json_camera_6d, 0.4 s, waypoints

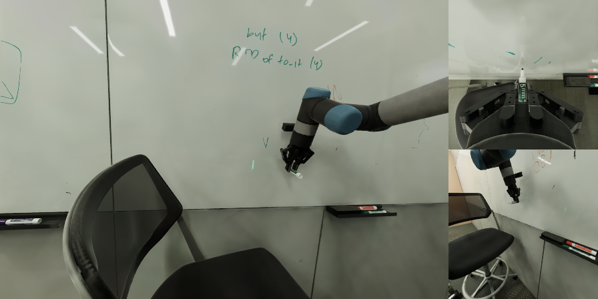R 268 71 718, -10 87 48, 99 3 17, 17. Camera 399, 6 -99 -16
{"arm": {"position": [0.268, 0.071, 0.718], "rotation": [-0.136, -0.490, 0.861, 0.985, 0.025, 0.170], "gripper": 0.017}}

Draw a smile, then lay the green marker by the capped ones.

{"arm": {"position": [0.267, 0.069, 0.727], "rotation": [-0.136, -0.490, 0.861, 0.985, 0.025, 0.171], "gripper": 0.000}}
